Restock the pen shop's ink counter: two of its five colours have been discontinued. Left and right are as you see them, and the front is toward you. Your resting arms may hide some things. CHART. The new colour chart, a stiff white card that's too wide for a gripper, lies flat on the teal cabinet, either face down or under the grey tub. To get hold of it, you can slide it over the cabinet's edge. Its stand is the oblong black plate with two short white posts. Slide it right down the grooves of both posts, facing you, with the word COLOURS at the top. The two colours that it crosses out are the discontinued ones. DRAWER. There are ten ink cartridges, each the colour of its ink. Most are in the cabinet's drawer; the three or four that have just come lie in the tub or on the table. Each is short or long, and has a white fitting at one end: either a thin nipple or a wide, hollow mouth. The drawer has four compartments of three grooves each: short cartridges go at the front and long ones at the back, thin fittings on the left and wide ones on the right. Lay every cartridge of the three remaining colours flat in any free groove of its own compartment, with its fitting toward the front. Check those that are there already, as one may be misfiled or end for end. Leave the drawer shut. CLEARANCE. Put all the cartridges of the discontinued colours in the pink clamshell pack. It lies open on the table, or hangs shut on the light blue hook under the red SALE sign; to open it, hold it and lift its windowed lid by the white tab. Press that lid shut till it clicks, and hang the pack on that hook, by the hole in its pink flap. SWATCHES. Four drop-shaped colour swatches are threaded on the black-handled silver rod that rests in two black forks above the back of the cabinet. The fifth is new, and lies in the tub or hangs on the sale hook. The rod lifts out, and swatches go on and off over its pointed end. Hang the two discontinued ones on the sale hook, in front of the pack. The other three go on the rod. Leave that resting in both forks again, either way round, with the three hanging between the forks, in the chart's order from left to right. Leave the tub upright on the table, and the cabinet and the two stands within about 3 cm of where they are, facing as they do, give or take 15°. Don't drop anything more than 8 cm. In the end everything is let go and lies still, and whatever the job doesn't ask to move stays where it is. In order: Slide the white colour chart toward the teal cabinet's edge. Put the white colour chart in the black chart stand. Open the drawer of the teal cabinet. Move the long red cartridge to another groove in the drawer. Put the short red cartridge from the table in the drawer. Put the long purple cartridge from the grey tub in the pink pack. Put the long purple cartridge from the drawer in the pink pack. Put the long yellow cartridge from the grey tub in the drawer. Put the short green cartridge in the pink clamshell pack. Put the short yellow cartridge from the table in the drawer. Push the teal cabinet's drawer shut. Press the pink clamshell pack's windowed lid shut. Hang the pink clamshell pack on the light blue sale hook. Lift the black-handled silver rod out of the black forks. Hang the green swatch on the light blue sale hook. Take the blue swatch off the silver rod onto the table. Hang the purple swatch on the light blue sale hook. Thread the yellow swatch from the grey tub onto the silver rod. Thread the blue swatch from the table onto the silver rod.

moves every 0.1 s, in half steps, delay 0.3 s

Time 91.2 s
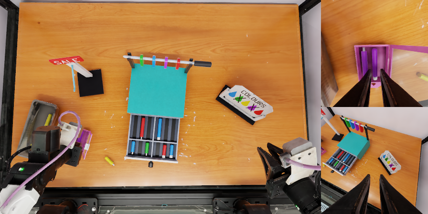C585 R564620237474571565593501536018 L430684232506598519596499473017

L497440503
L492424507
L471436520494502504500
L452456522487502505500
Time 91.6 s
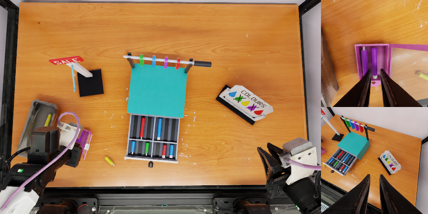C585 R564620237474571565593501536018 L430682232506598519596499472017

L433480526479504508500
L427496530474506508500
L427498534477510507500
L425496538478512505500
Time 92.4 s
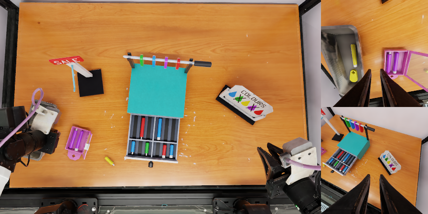C585 R564620237474571565593501536018 L414673244503599511596501472017

L464498506483506503500
L467498505484504501500
L471500504486504502500
L475500502486504502500
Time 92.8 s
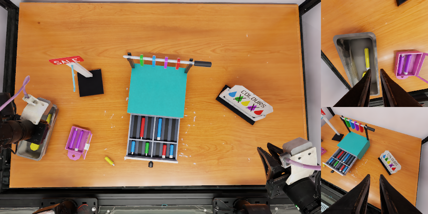C585 R564620237474571565593501536018 L406672249501600507595501468017

L481500498488502501500
L486504496488502501500
L489510495490500502500
L489516495490500502500
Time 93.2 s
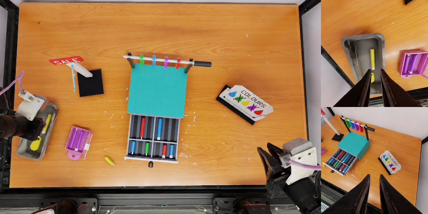C585 R564620237474571565593501536018 L402672251501600504594500467017

L489516495491500500500
L491512496491500500500
L491508496493498501500
L493506497493498501500
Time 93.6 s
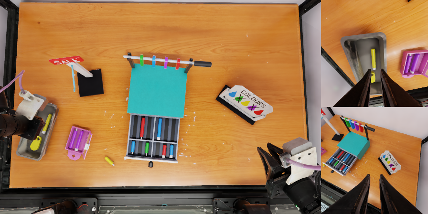C585 R564620237474571565593501536018 L402673251501600502594500466017

L495506497493498501500
L495506497493498501500
L495504497
L494498499
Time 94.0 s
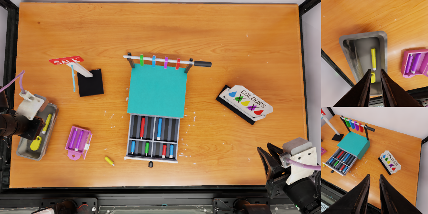C585 R564620237474571565593501536018 L401674250501600501594499466017

L496494500
L499496497
L502500496
L503502495
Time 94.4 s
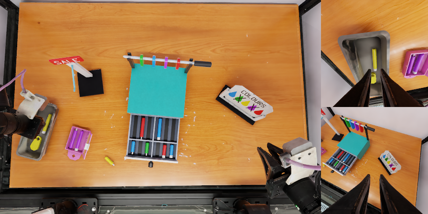C585 R564620237474571565593501536018 L400675251501600500594499466017

hold
hold
hold
hold
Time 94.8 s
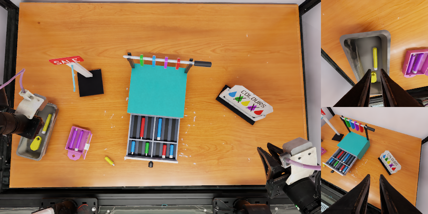C585 R564620237474571565593501536018 L400675251501600499594499466017

L500516500500500500506
L500532500500498500506
L498548499500498500505
L499560497
L498558499
L497550503504496502500
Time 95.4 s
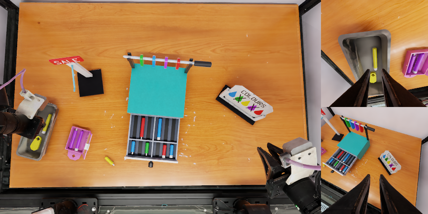C585 R564620237474571565593501536018 L400676250501600498594499466023

L497540507505496503500
L496538505505496503500
L497528503
L497522501
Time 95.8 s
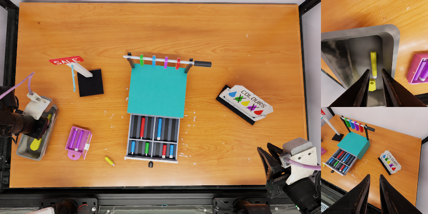C585 R564620237474571565593501536018 L400683250501600497594498466024

L498514499
L498512499
L500512496502498501495
L501510494500498500495
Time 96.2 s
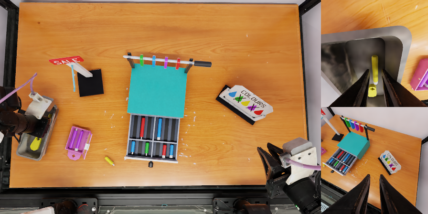C585 R564620237474571565593501536018 L400686250501600498594499467024

L501508494500500500490
L499504497500500500490
L501504498501500498491
L503504497
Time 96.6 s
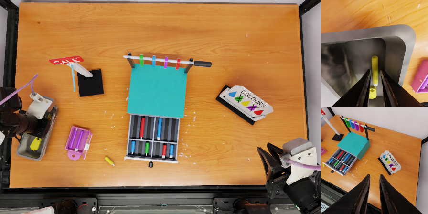C585 R564620237474571565593501536018 L400687250500600499595499467018

L503504497
L503504497
L503504497
L503504497
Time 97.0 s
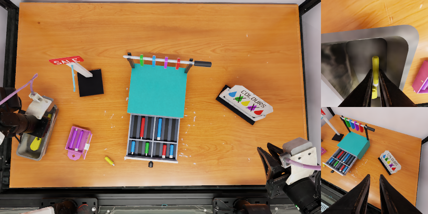C585 R564620237474571565593501536018 L400687250500600499595500468010

L503504497
L503494497
L503484497
L503476497
L503468497
L503446499
L503424499
L507396503
L508376510506500501500
L533382500508498502500
L559400483505498503500
L606418466503496503500
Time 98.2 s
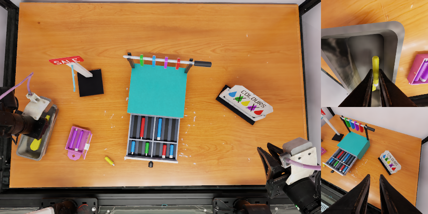C585 R564620237474571565593501536018 L400681250501600497595498468010

L638428460505492504500
L660440455505488504500
L662448454505482504500
L656456462506476505500
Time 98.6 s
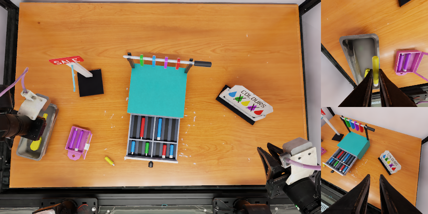C585 R564620237474571565593501536018 L408668250499600502595502468010

L651462469507474503500
L650466477510472502500
L651464488513472500500
L659466503516470499500
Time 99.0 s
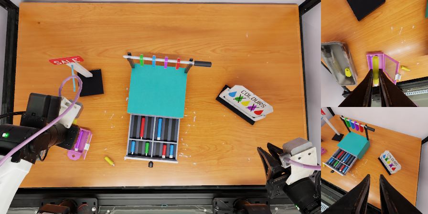C585 R564620237474571565593501536018 L436663244497600504595504468010

L665476510517472497500
L668484514515472496500
L669486517516472494500
L670488524518474491500
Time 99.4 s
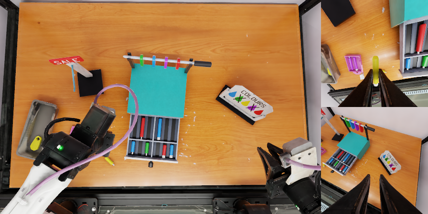C585 R564620237474571565593501536018 L461661241497600507596505474010

L669492526517476488500
L650496528514480489500
L633498531514482489500
L589500526512486492500
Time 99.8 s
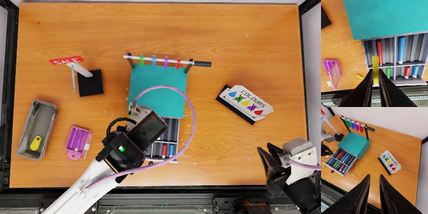C585 R564620237474571565593501536018 L488662242498599512598504482010

L556498517509490495500
L527490508508494497500
L520482509508496497500
L516476508509498495500
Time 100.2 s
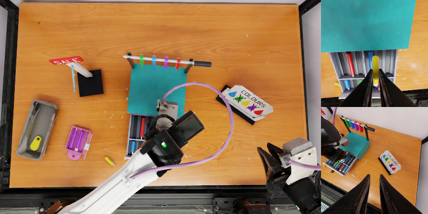C585 R564620237474571565593501536018 L507666246501599515599501489010

L518476508509500495500
L516476508508502497500
L516476508508502497500
L515480505508502497500
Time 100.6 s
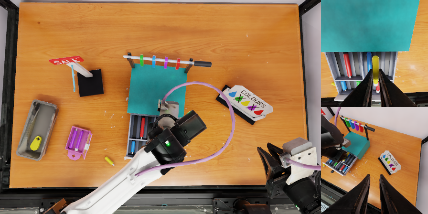C585 R564620237474571565593501536018 L508667246501599515600501492010

L506490501
hold
hold
hold
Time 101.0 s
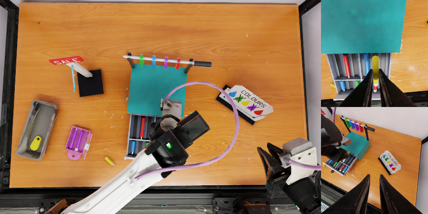C585 R564620237474571565593501536018 L510665247503598519600499491010

hold
hold
L498510499
L496520498
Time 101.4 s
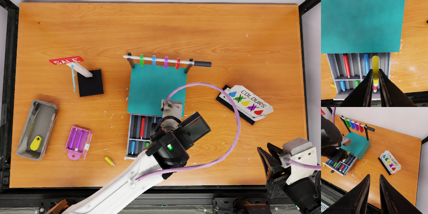C585 R564620237474571565593501536018 L510665247502598520600499491010

L497532497
L495544496
L497542497
L503538499
L506524501
L505516503
L503512495
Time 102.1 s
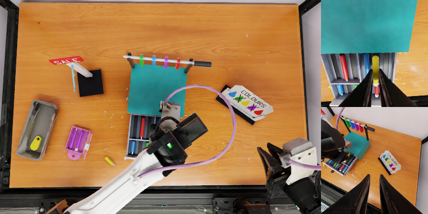C585 R564620237474571565593501536018 L509670246501598518600501491010

L500514487
L499514479
L499510478
L503502484
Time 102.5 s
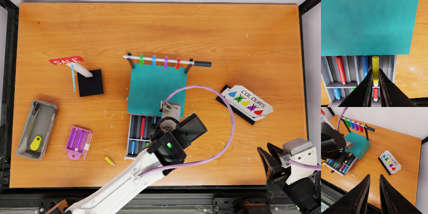C585 R564620237474571565593501536018 L509671246502598519600500491010

L502496492
L501494494
L501494494
L502494492500500496508
